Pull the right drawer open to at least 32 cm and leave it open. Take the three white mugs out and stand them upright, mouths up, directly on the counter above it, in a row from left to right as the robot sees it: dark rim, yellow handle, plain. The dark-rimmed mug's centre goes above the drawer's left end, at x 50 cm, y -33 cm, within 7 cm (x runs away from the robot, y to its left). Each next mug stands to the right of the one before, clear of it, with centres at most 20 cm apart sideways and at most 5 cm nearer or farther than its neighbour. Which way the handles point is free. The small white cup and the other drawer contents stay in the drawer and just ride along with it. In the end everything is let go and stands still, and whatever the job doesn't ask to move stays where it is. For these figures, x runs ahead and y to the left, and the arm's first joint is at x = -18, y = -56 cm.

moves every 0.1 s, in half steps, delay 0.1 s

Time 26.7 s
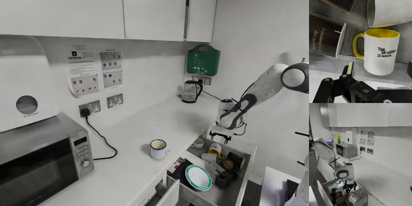C521 R619669482504600508412499548088e652525400

R489500504
R491500505
R493500505
R495500505
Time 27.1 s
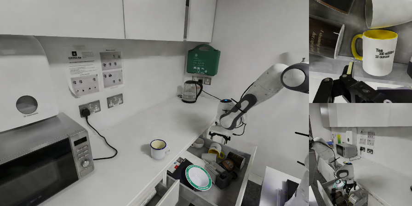C521 R617668482504600509413499549088e652525400

R499502504
R502504502
R504506501
R504504501
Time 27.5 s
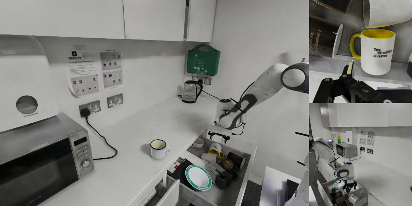C521 R617668482505599509413499549088e652525400

R502504500
hold
hold
hold
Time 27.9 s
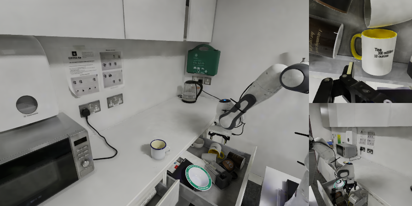C521 R617669483505600508413500549088e652526401

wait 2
R497524508502502500500
R493548517
R492576523
R492594527
R494580523
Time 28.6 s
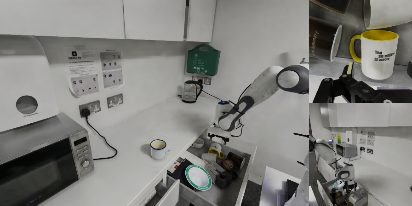C521 R617676483506600508413501550088e650529405

R499574522
R501560520
R501552520
R499540516
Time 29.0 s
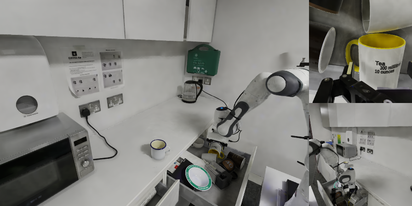C521 R617686485505600507413501550088e647535412

R499536516
R500530514
R500526512
R500524512
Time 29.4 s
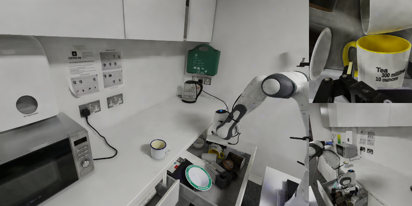C521 R617690485505600507413501550088e646538415

R500522510
R500522510
R500522510
R500516510
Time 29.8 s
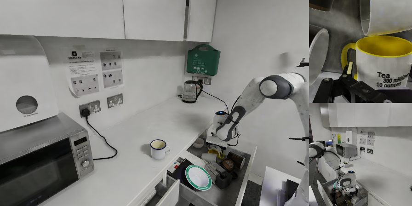C521 R617693486505600507413501550088e645540417

R500512510
R501506508
R501502508
R501502508
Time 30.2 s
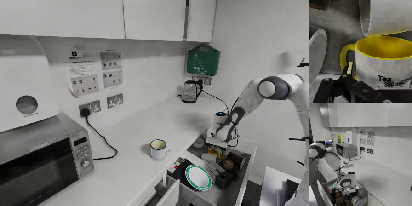C521 R617695486505600507413501550088e645541418

R501502508
R499502504
hold
hold
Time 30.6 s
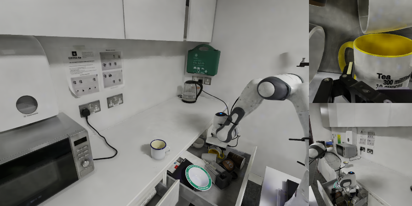C521 R617695487505599509413500550088e644541418

hold
R503498496
R505498497
R503498496
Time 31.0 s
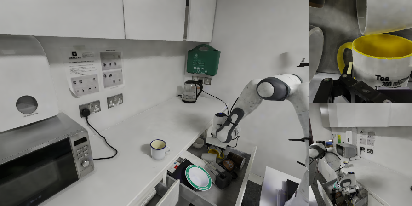C521 R617695487505599509414500550088e643542417

R503498496
R501498496
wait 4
R500496500498500502460
R500496500498500502460
R500496500498500502460
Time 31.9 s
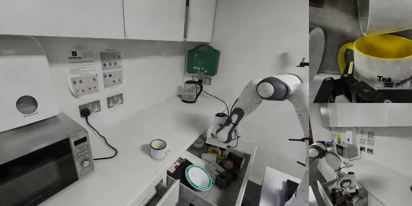C521 R617695487505599509414500550081e643542417

R500496500498500500460
R500496500498500500460
R500496500500500500460
hold
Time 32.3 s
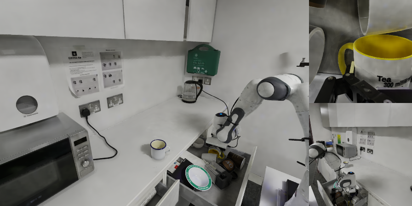C521 R617695487505599509414499550081e644541417

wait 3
R500466500
R500434500
R500388498
R501352496
R485336481493502507490
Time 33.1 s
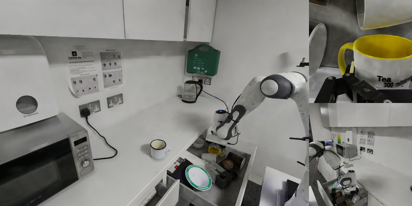C521 R616685488505599509414500551081e647536412

R470332469488504514490
R443356450478508525490
R424380441473510532490
R413406438470512538490
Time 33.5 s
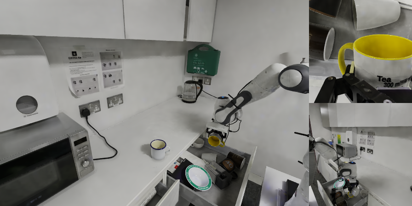C521 R609662483496600500416496555081e653526401

R406420441467514539490
R403424448467516539490
R400422454467516541490
R397420459467516541490
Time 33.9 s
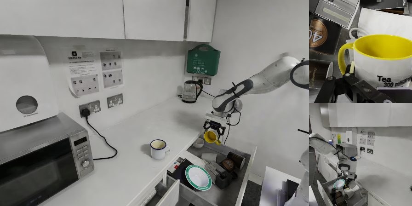C521 R595650471475595483422491562081e655522394

R397416459467516541490
R397416461467518541490
R397416461467518541490
R397416461467518541490
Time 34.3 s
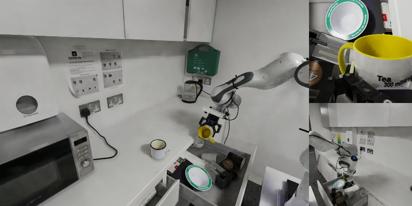C521 R580638462455584470430487570081e656521392

R399416462467518541490
R410422469470518538490
R419430475473516532490
R449452492482512522490
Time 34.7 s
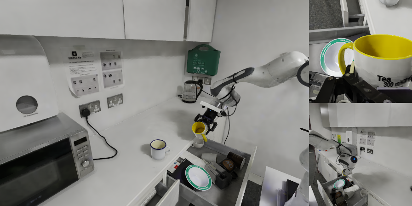C521 R566626454438568461437487577081e656520390

R471472505490510513490
R487484516495508507490
R493490519495506503490
R495492517497506504490
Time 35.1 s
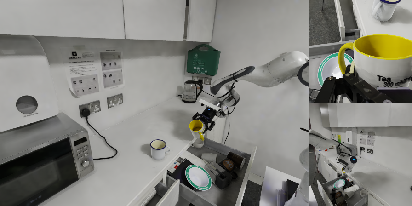C521 R563624452435564460439487578081e656520390

R495492517497506504490
R495494517
R496496514
R496500510
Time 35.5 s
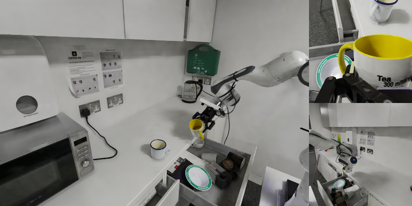C521 R563622454433563462441486580081e656520390

R495502503
R498506502
R498506502
R498506502
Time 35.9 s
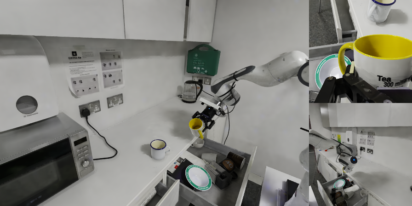C521 R562622455432563462442486580081e656520390

hold
hold
hold
hold
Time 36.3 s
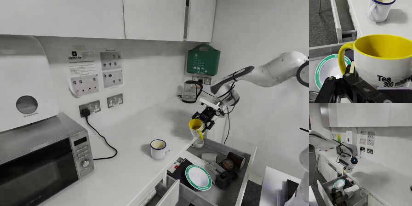C521 R562623455432563461442486580081e656520391

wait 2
R478502497493502507490
R458506497486506514490
R432512497478510525490
R413518500473512532490
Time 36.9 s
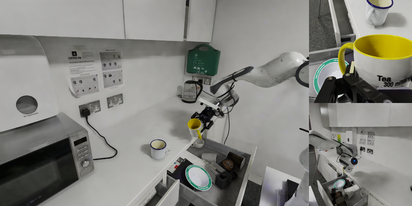C521 R558622454428557460445488583081e655522394

R429520503479508527490
R422522504479508529490
R416520505479508533490
R431512503483508528490
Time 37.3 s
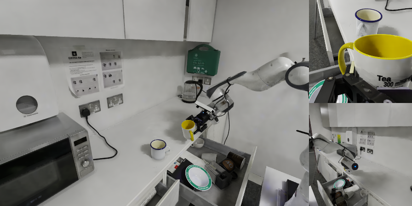C521 R546624454419541458452492587081e653526401

R425516502481508529490
R418516503477510533490
R431512503481508527490
R435524504484508526490
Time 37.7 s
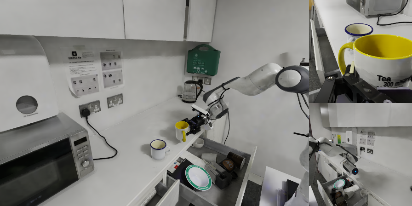C521 R536626454412524459457497590081e650532409

R441528503486506522490
R445528503488506522490
R451526502491506519490
R463526502494504513490
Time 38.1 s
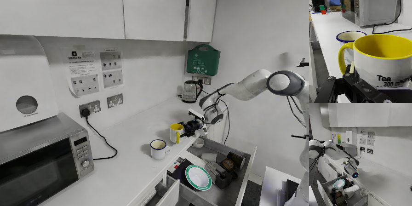C521 R528629454409513461460500592081e647539416

R473524502498502510490
R482522499501502506490
R486518500501502506490
R488518498
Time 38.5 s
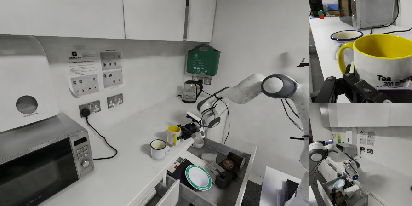C521 R525633455408510461461501592081e646543420

R488518496
R488520496
R488516496
R490510496
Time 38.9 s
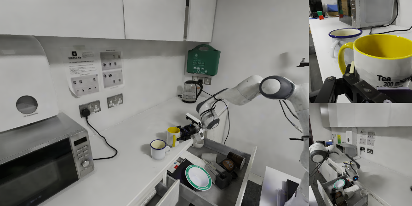C521 R524635455408509461461501592081e645545421

R492506497
R495506495
R497506495
R497506493
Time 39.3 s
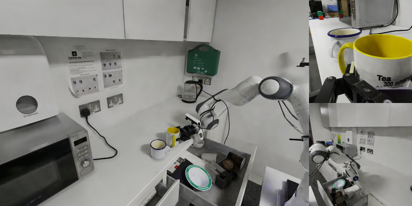C521 R524635455408508461461501592081e645546422

R497506495
R499506496
R500506498
R504506501
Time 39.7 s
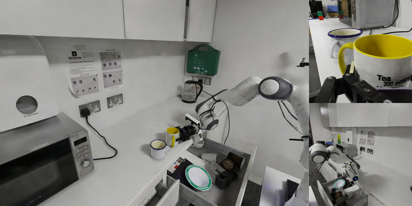C521 R523635454408508461461499592081e645546422

R504506501
R506506501
R506506501
R506506499
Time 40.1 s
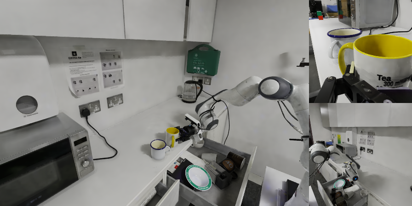C521 R523635455408508462462499592081e645546422

R506506499
R504506499
R504506499500500498514
R504506499500500498507
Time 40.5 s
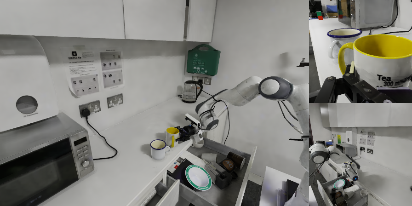C521 R523635455408508462462499592081e645546422

R504506499500500498507
R502502498
R500496498
R496494499
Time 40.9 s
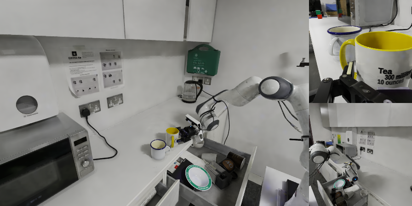C521 R524637455408509462462500593088e645546422

R496494499
R496494499
R496494499
R496494499
R496494499
R515480506
R534466514
R564446516506492499500
